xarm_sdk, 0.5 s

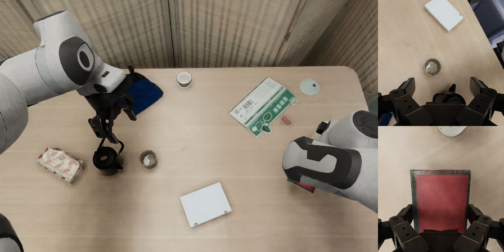R 352 -352 74, 0 0 -100, -47 -88 0, 81. L 422 197 203, -37 -30 -88, -89 39 24, 85. Camera 121 -3 880, 42 2 -91, 2 -100 -2
right.set_servo_cartesian([352.4, -351.9, 74.2, 179.8, 0.0, -28.3])
right.set_gripper_position(807)
left.set_servo_cartesian([422.1, 197.4, 203.4, 164.9, -24.0, -107.5])
left.set_gripper_position(846)

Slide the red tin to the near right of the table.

right.set_servo_cartesian([337.8, -375.7, 39.8, 180.0, 0.0, -28.2])
right.set_gripper_position(700)
left.set_servo_cartesian([422.1, 197.5, 203.4, 164.9, -24.0, -107.5])
left.set_gripper_position(850)
